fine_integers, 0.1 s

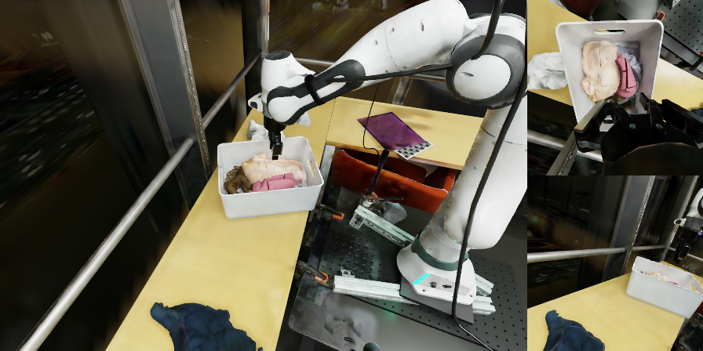R 560 -121 256, 0 -1 -100, -52 85 -1, 53. Camera 289 568 907, 29 -63 -72, -91 -41 0
56013,-12073,25555,-8504,30217,-113,5305

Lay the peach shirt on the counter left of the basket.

56318,-14454,25594,-8817,30161,21,5326
